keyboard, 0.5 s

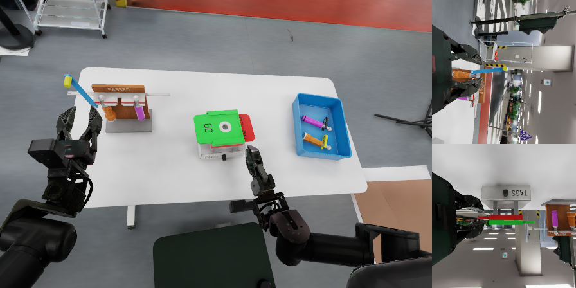R 239 736 313, -24 12 96, -6 -99 11, 28. L -277 600 345, -11 12 99, 99 -7 12, 41. Camera 850, 15 91 40, 99 -16 0

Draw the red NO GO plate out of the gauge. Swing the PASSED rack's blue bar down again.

R> d4 r6 w4 i6 e4 j3 L> a6 r37 s10 i3 l2
